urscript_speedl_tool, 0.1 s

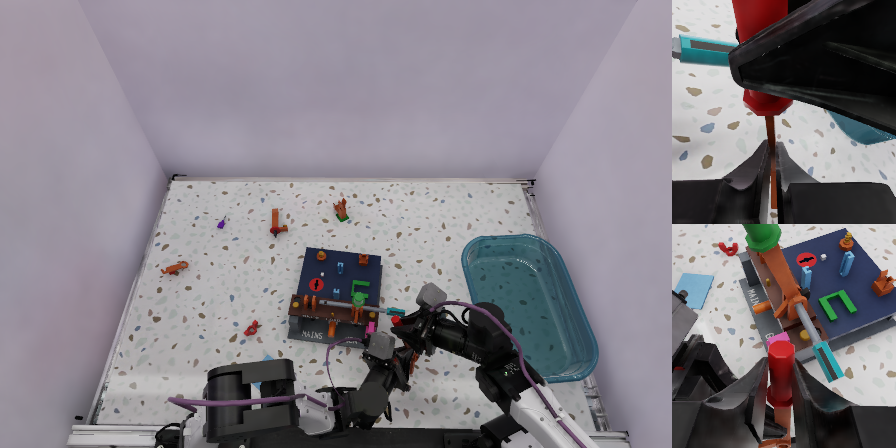R 122 822 309, -84 27 48, 50 4 86, 18. L 151 901 281, 54 10 83, 78 -44 -45, 5. Camera 996, -1 83 56, 100 1 0

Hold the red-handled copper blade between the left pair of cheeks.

speedl(in_tool([-0.004, 0.003, -0.001, 0.00, 0.00, 0.00]), a=5) # right
rq_move(255) # right
speedl(in_tool([0.000, 0.000, 0.000, 0.01, -0.02, -0.02]), a=5) # left
rq_move(255) # left
